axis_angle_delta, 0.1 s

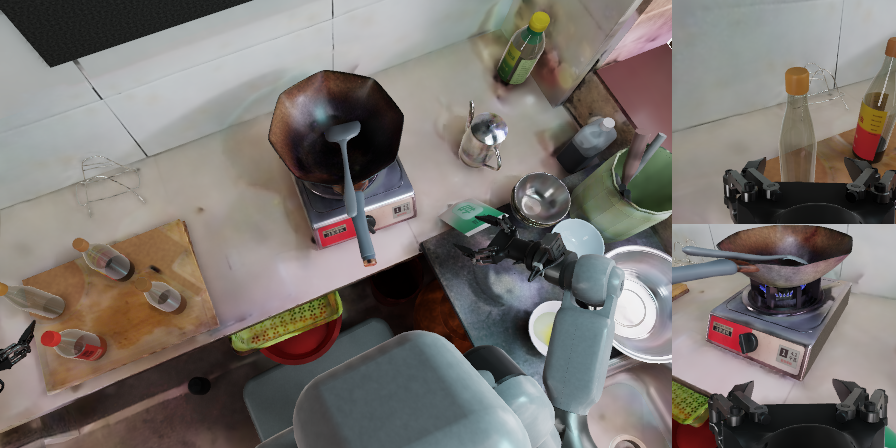R 293 -445 206, 73 33 -59, 40 -92 -2, 89. L 561 565 198, 75 -43 -50, -49 -87 0, 89. Camera 93 -4 1312, 30 -15 -94, -45 -90 0

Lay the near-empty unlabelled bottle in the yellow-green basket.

left position: 0.4 0.1 -0.8; rotation: -0.61 -0.68 0.42 0.1
